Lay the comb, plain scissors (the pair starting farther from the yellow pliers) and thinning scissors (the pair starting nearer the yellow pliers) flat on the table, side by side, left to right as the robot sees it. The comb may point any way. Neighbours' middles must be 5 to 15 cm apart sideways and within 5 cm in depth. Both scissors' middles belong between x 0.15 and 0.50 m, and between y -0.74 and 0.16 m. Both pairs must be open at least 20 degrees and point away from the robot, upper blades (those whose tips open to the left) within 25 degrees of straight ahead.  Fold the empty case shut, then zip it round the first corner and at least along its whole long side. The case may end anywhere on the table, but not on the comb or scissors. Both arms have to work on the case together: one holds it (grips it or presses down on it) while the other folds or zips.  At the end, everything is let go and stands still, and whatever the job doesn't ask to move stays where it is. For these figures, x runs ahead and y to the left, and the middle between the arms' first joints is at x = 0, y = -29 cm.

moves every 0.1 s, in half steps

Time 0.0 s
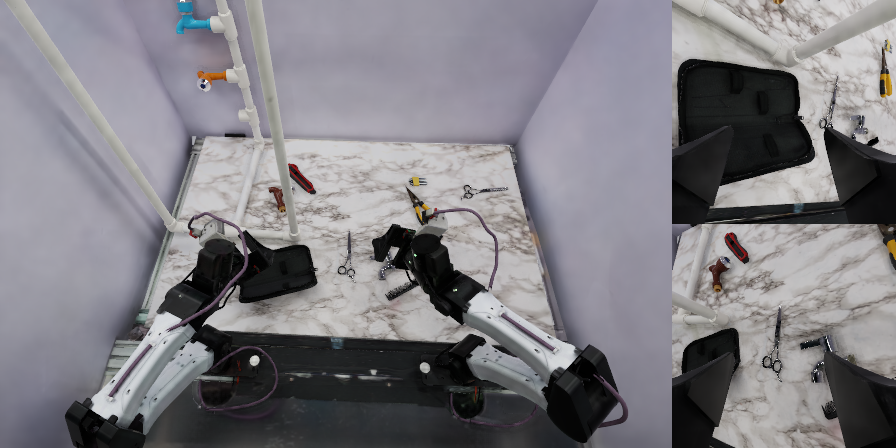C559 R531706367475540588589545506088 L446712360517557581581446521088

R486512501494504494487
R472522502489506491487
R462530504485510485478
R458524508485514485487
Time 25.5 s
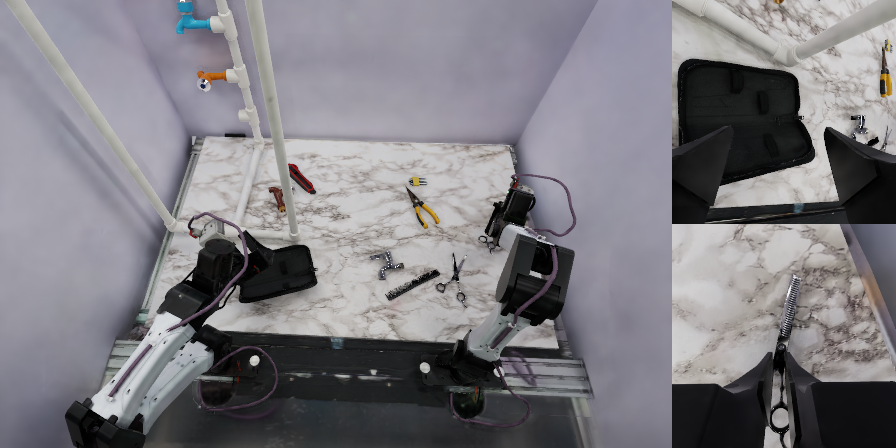C559 R615738394534569564590496457013 L446712360517557581581446521088

R477456447522458497490
R475460441522458497490
R472464440522458497490
R478462467522466497490
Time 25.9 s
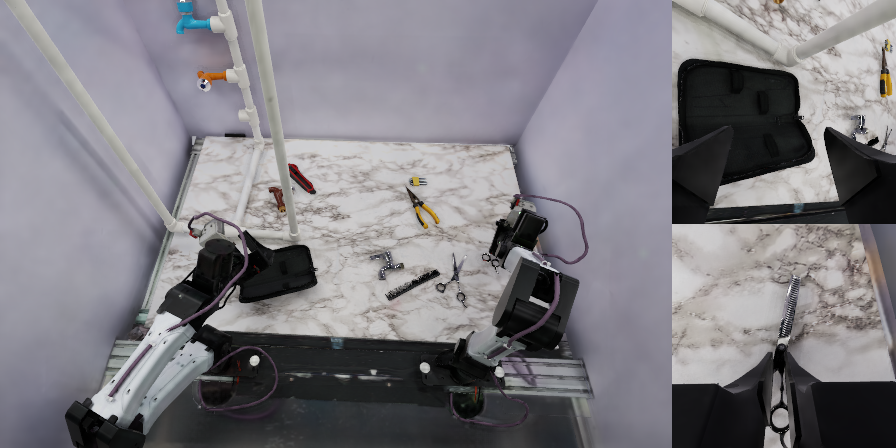C559 R613738381524568569595498469013 L446712360517557581581446521088

R476466467520464497490
R474472459520464499490
R473478457516468499490
R471486450516468499490
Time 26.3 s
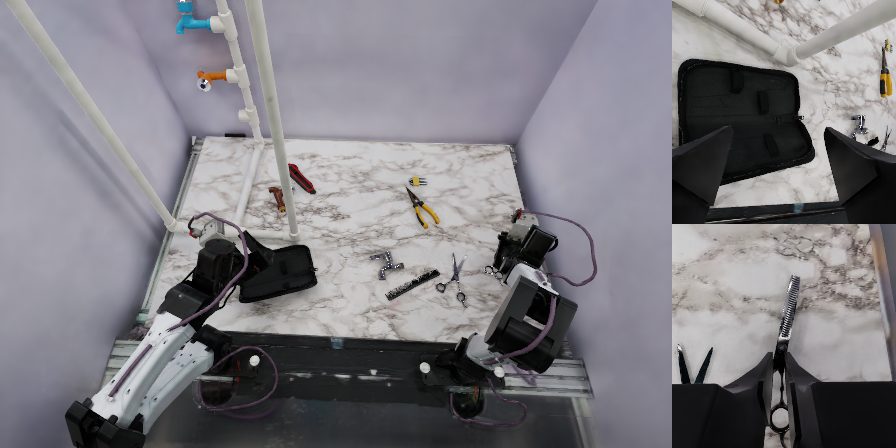C559 R612737373517566573598498479013 L446712360517557581581446521088

R467490454514466499490
R465500448512468501490
R470496468512474501490
R471498482512476501490
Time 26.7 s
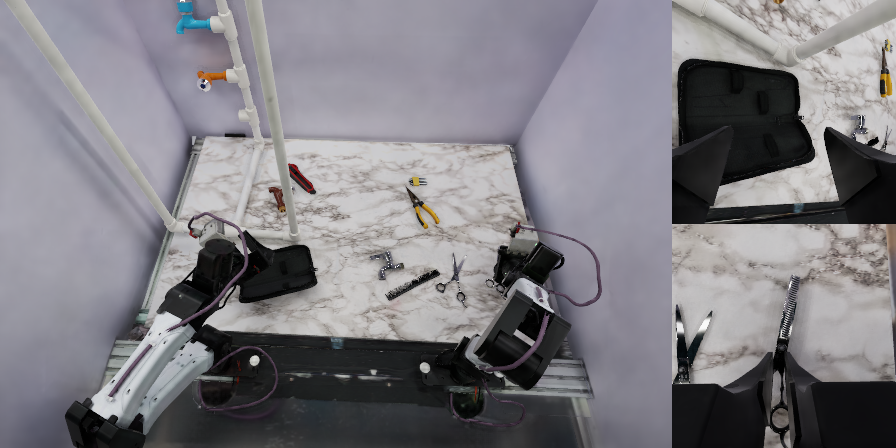C559 R610739365511566575599498487012 L446712360517557581581446521088

R473502490514478501490
R477508487512480501490
R481504491514482501490
R488494505516484499490
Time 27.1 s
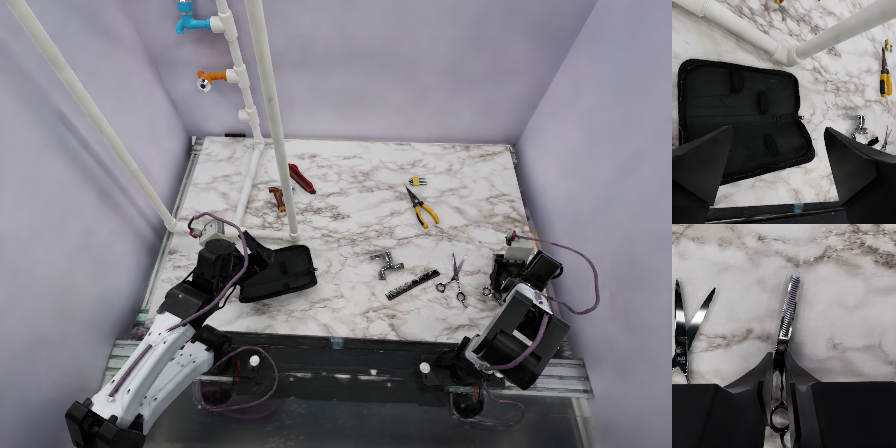C559 R607743360507567574600500492012 L446712360517557581581446521088

R491494513518486497490
R491496515516488497490
R491502515516490499490
R493502514516490499490
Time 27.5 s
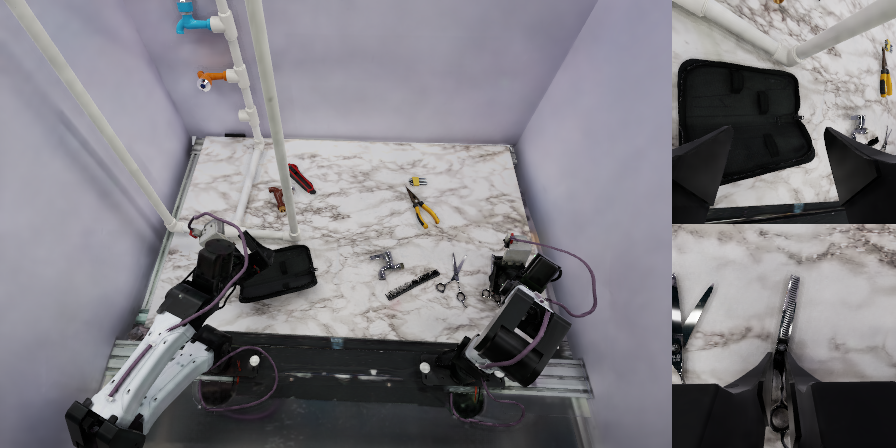C559 R608745360506566575600498493012 L446712360517557581581446521088

R493500514516492501490
R491496511512492501490
R488494509512492503490
R488492507510492503490
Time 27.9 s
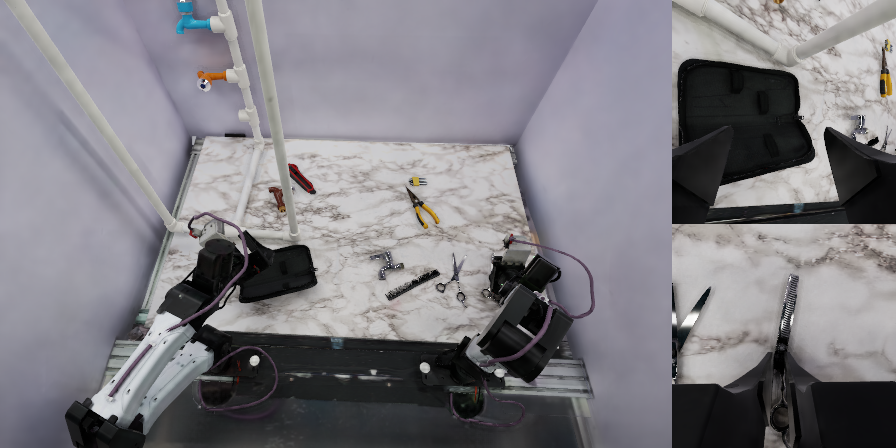C559 R608745361506565576600497494012 L446712360517557581581446521088

R488492507510492503490
R488492505510492503490
R488492507510492503490
R490492507508494502490
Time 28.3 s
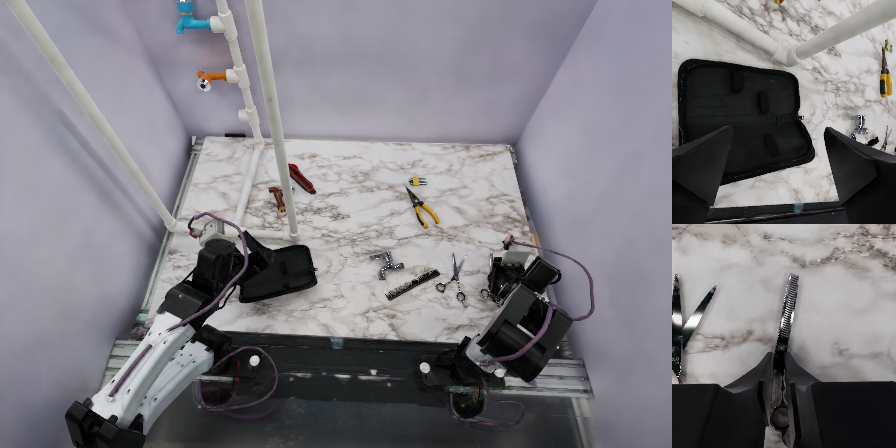C559 R607746361504563577600499495012 L446712360517557581581446521088

R494490508506496500490
R498492506
R502492504
R502494504
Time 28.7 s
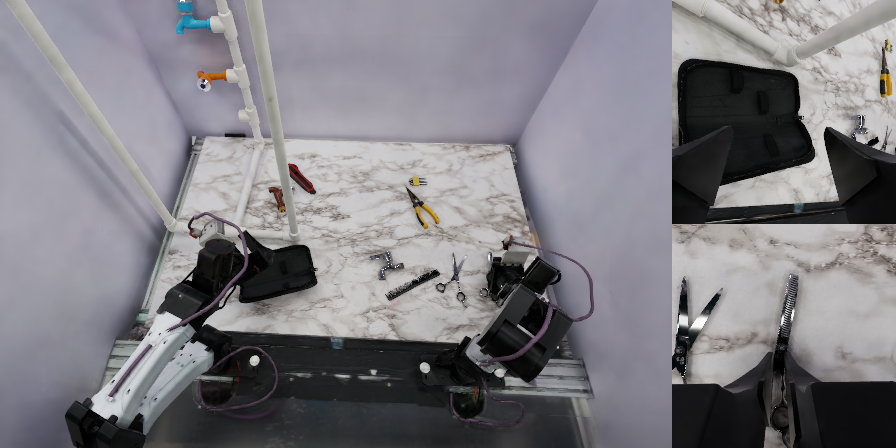C559 R606745362502562579600500497012 L446712360517557581581446521088

R502496502
R502496502
R502496502
hold
hold
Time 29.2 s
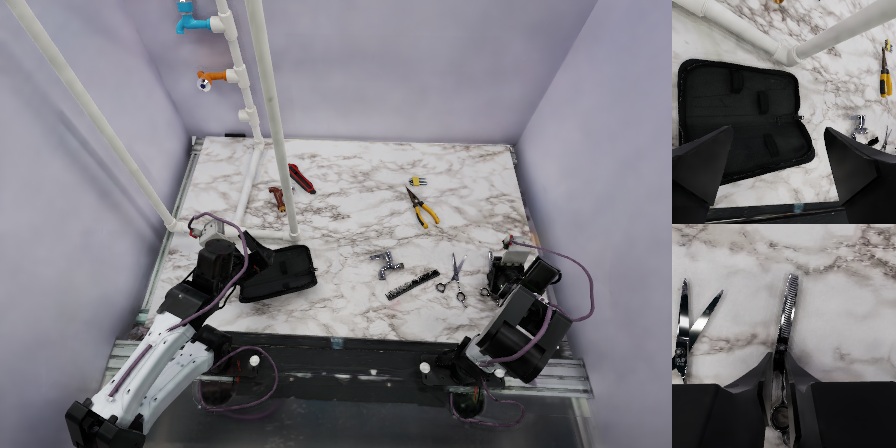C559 R606745362503561579600499497012 L446712360517557581581446521088

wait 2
R502498500500500500514 L492508502492504502492
R502494500500500500507 L484516507482510505492
R502486500500500500513 L479522509474514508485
R500478500 L481520509471520510490
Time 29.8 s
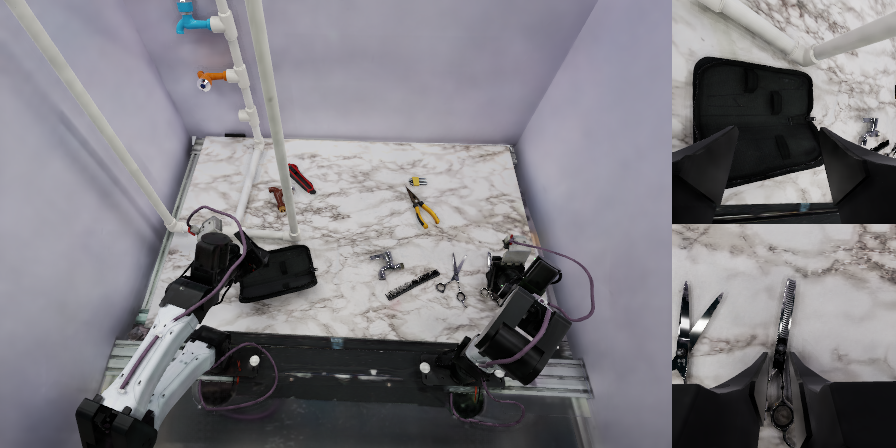C559 R607743362503560580600498497023 L442716362514565575583451527075

R498460496 L488514507472528508484
R498444496 L490510505474530506490
R497448490492514504500 L488512503474530506486
R495466482488526505500 L490514503474528506491
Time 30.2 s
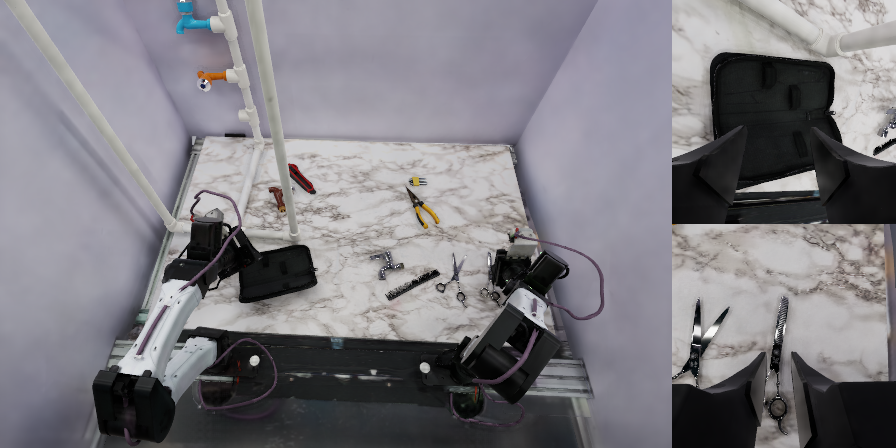C559 R608734363507557582600495495025 L439721364517577561587459528058

R490496469483540509500 L488514503474526506486
R490512461481546511500 L486514503474524506491
R495524454481552513500 L484512503474522506488
R499534446479556513500 L482514503474522506493
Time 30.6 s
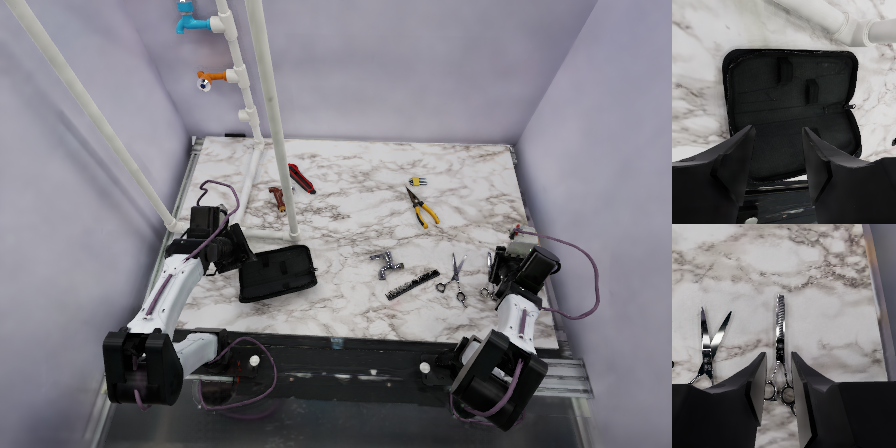C559 R606730361520559579598495479025 L436725365518586547590466527044

R499548444475552516500 L482518501472520506490
R499554444473546516500 L480518501472518506494
R497568446469536516500 L482520501470518506492
R495578448465528518500 L480520501470516504500
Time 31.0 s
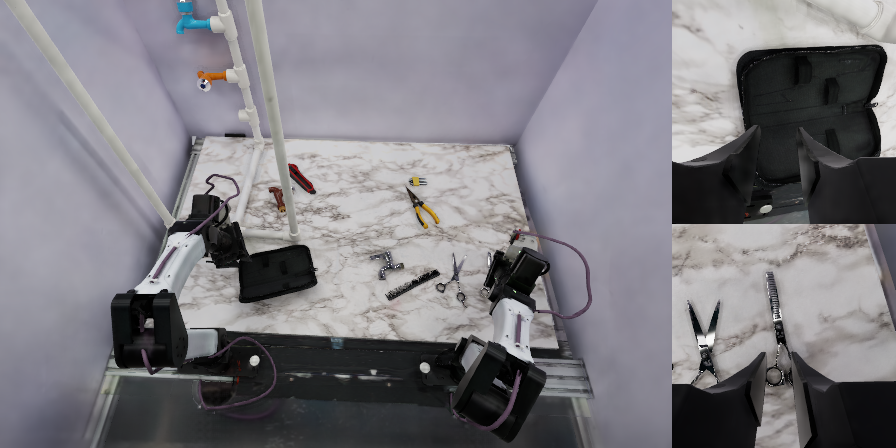C559 R605734356529566570593498464025 L432730367517593533593474525034

R494566460471520514500 L478520499470514504500
R496550468479514511500 L476522497470514504500
R496530474486510507500 L478520497470512504500
R499522480488508505500 L480518497474510506500
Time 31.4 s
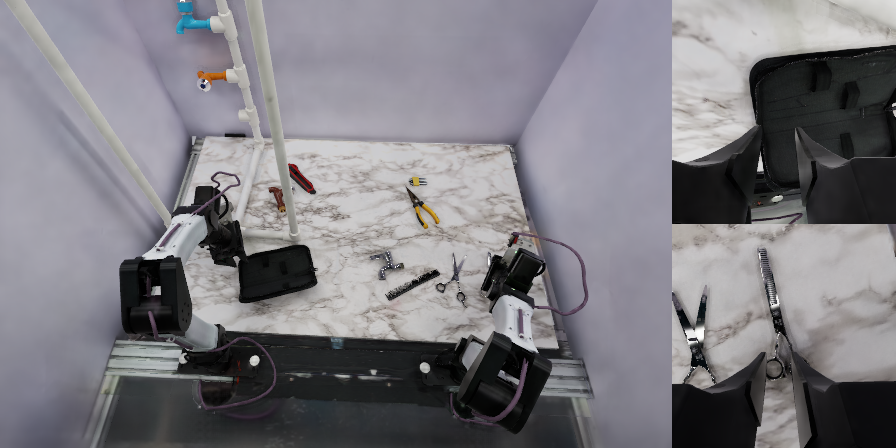C559 R604739354529571564592499460025 L429735369517597519595479523032

R497520480488508505500 L482512495476508505500
R497520480488508505500 L485504491484506505500
R499520482490506505500 L485500491484506503500
R497516486492504502500 L485502491484504503500
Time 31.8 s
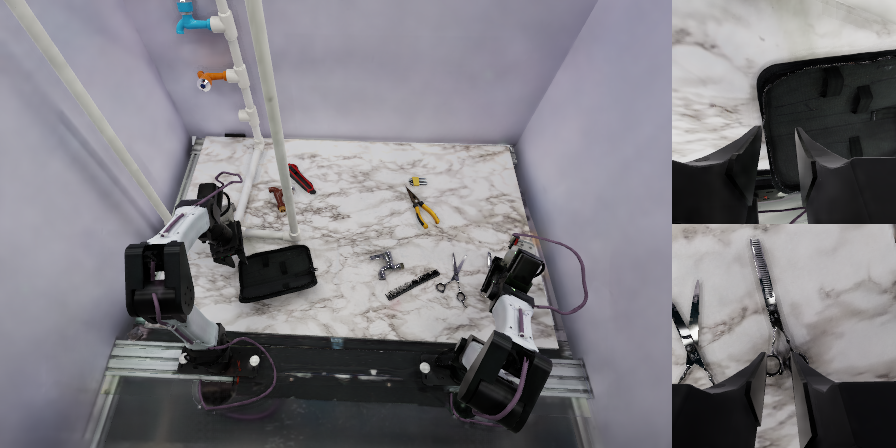C559 R604741353530573561591499458025 L428737369515598511596483522032

R498510492 L484504493482504503500
R500504496 L483508491482504503500
L485506489482504503500
L487500489486502503500
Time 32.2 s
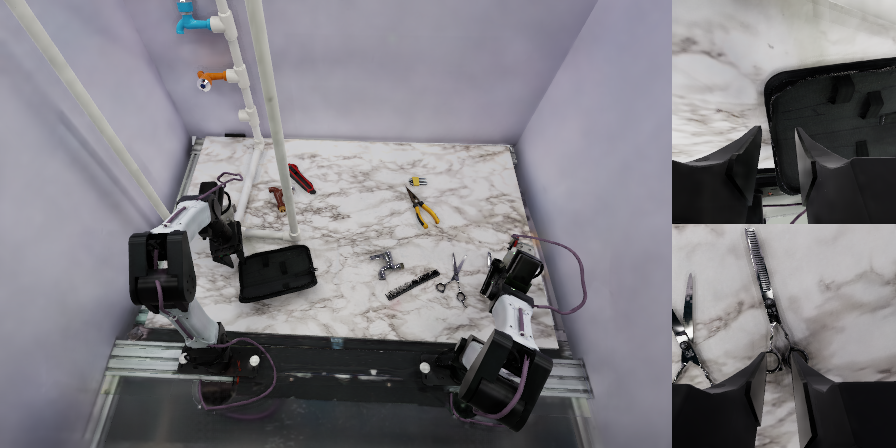C559 R604742352530575559590498457025 L426740370514599505597486521032

L491494490490502503500
L493490488494502500500
L493490488494502500500
L495490488494502500500
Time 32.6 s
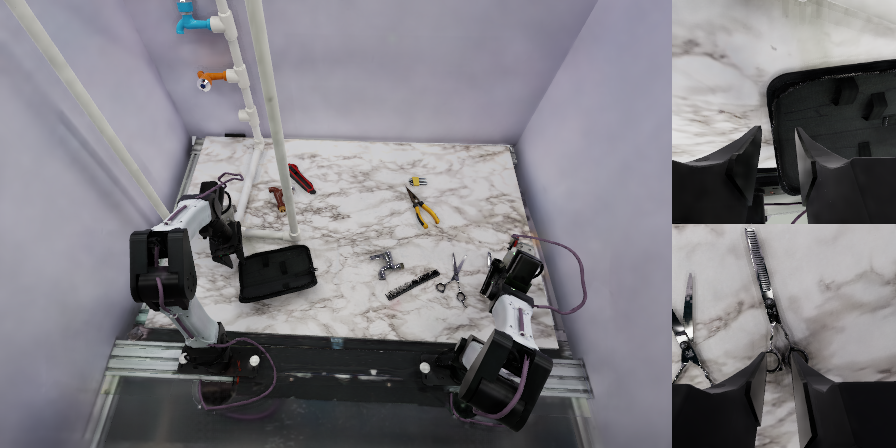C559 R604742352530575559590498457025 L426740370513599504597487521032

L495490488494500500500
L496490492
L496492494
L498496496
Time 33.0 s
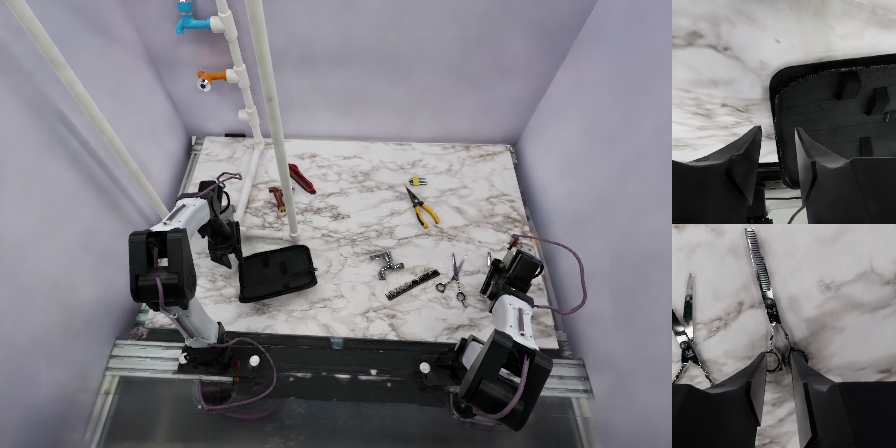C559 R604742352530575559590498457025 L425739369513599502597487521032

hold
hold
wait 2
R498506498498500502500
R498510496496500502500
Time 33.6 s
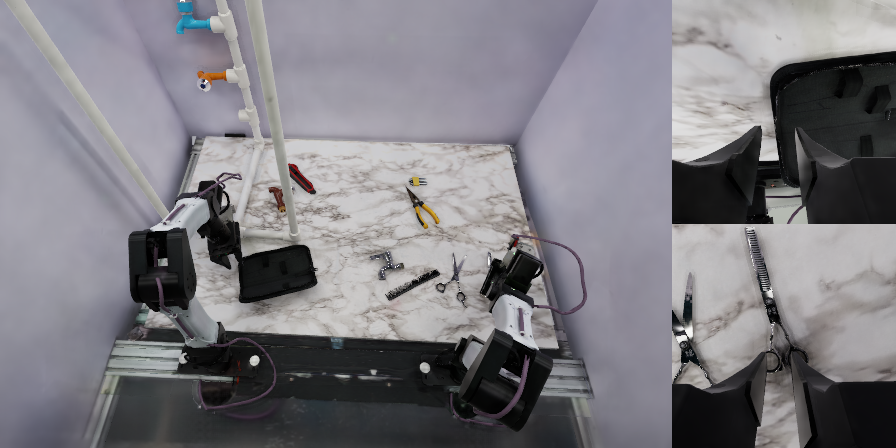C559 R604742351530575559590498457025 L425739368513599501597487521032

R498516492494500504500
R497516490494500504500
R497518490494500504500
R495518490492498504500
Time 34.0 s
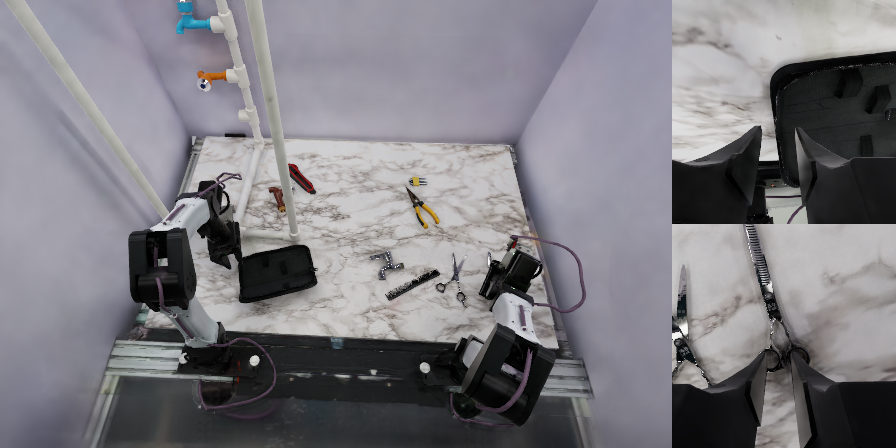C559 R603744351528578556590499457025 L425739368513599501597487521032

R496514492494498504500
R498508494
R500502496
hold
hold
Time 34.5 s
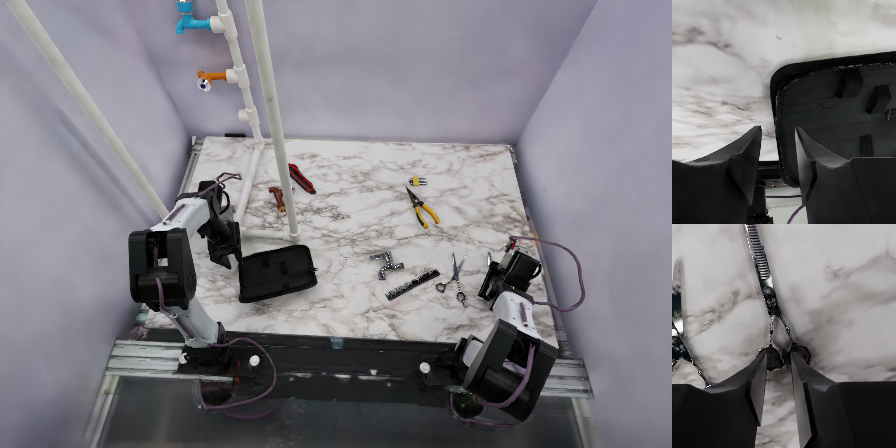C559 R603745350527579555590499457025 L425739368513599501597487521032

R500502498500500500540 L500516502
R498502498500500500540 L500530502
R498502498500500500532 L500538502
R498502498500500500507 L502542498498498500500
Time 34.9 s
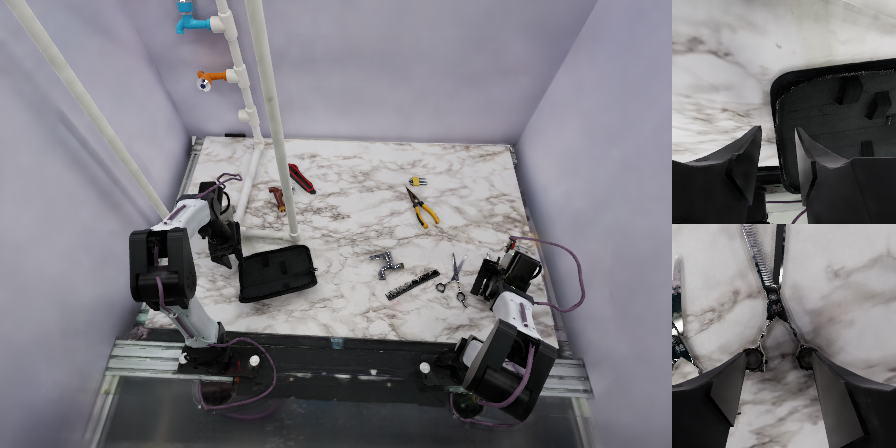C559 R603746350527579555590499457067 L425741369513599503597487521032

L502540496
L500536498
L502534496
L502532496
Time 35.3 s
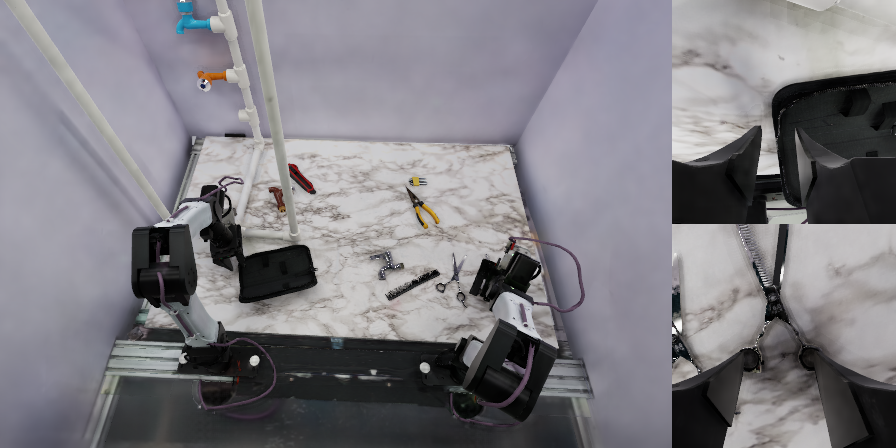C559 R603746350527579555590499457069 L425744369513599503597487521032

L502532494
L502530494
L502524494
L502520494
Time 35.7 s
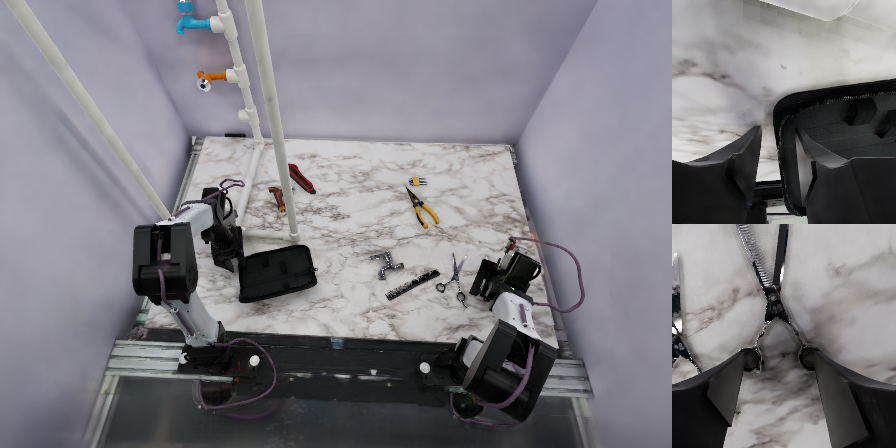C559 R603746350527579555590499457069 L425747370513599503597487521032

L502516492
L502514492
L501514490
L501514490
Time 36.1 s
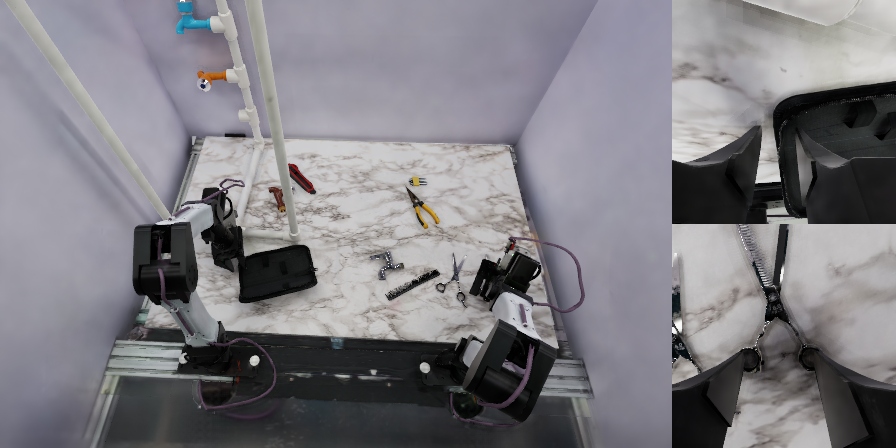C559 R603746350527579555590499457069 L425747370513599503597487521032

L501512490
L502508494
L500504498
L502504498
hold
L502504498
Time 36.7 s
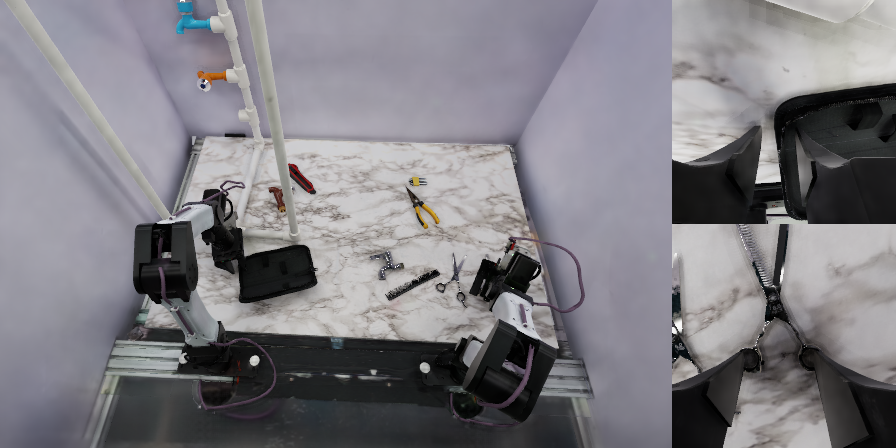C559 R603746350527579555590499457069 L425748369512599502597487522032

R502494500500500500489 L502502498500500498467
R502488500500500500489 L502500498500500498467
R502476500500500500492 L500500498500500500480
R500466500 L496502496498500502490
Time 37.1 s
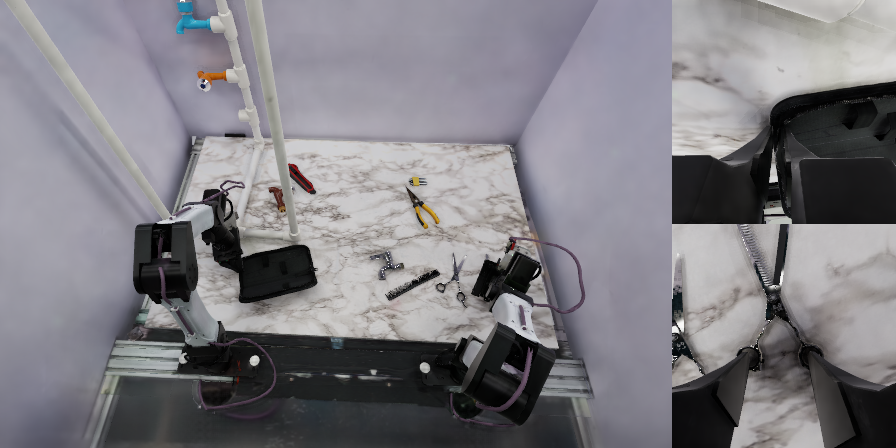C559 R603745349527579555590499457059 L426748369514599503596485522010

R500442502 L496502496498500502490
R498424506 L496500496498500502490
R491410511500496500500 L496498496
R481410509498490500500 L496496496
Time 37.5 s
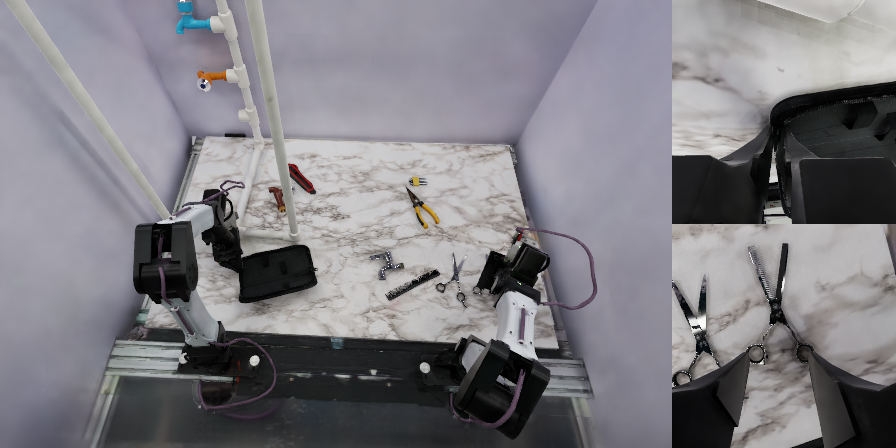C559 R603733352528576559591498458059 L426748369514599503596485522010

R478438501496492504500 L496494496
R466446504496490504500 L496492496
R454450509496490504500 L496488496
R459456510496490502500 L496488496
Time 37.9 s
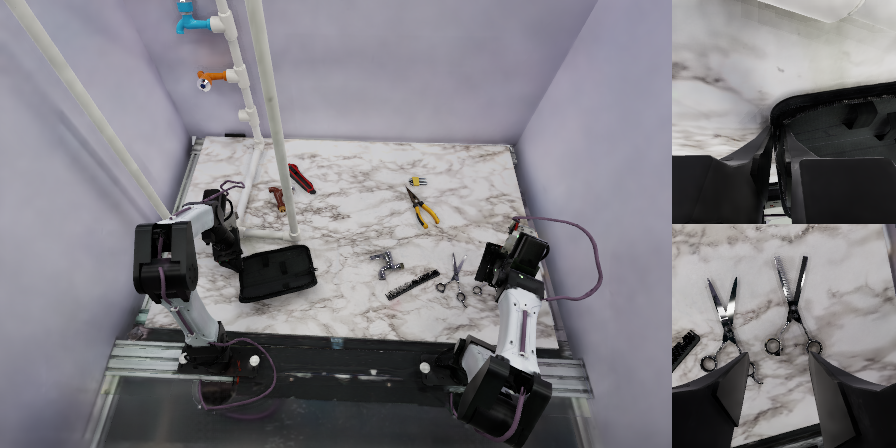C559 R598725354523576561594499466059 L426748369514599503596485522010

R455454519500492502494 L500488492
R451462521502496500494 L503486488
R439468524502496500494 L513486477498502502490
R436470530504494500500 L522488467498504502490
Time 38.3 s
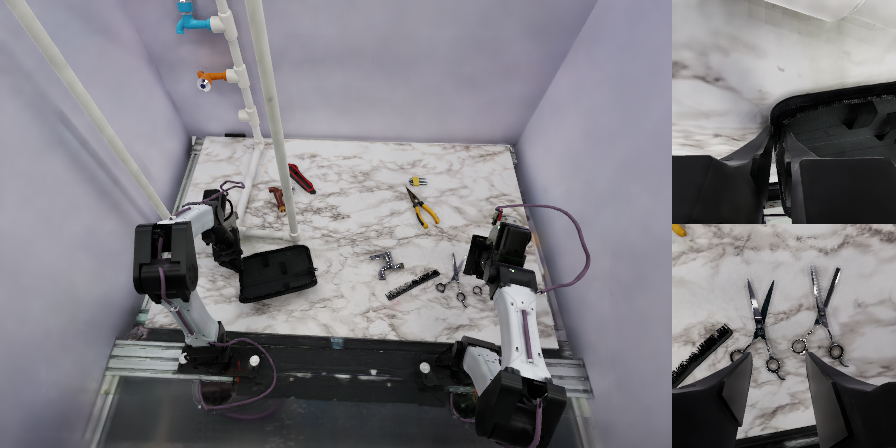C559 R588720358517575563597500475053 L426748369514599503596486523010

R442472531506500500495 L533488452498506502490
R444474533506502500500 L547488441500510500490
R438476538506500498495 L554488437500510500490
R436478542506500498500 L556488437500510498490
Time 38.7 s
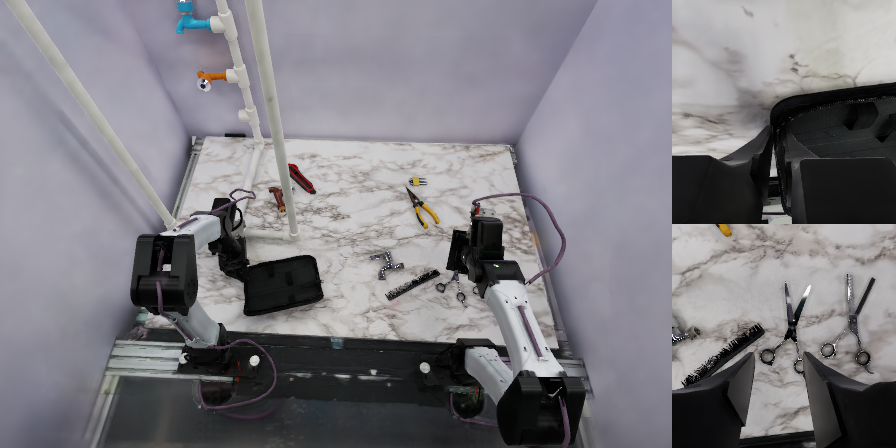C559 R576719361512575565598500482047 L432748360512599502598488518011

R434476542510502497495 L557488441500508498490
R432472542512502497500 L555488445500508498490
R428470536514502499495 L557488445502506496490
R426470534514502499500 L557488445502506496490
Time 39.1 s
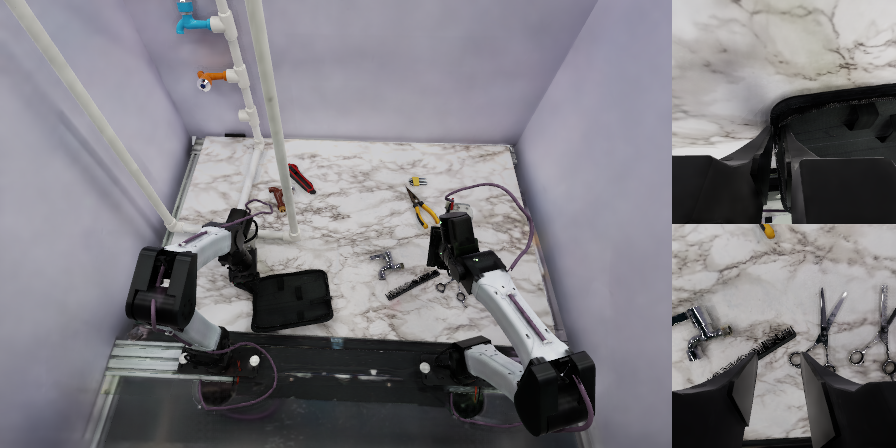C559 R563718364508574567599499489042 L439748351511599500599489512010

R425472524514502499495 L557490443502504496490
R425476516514502499500 L557488445502504496490
R426478506514502501495 L557490447500504496490
R428478500514504501500 L555490449500504496490
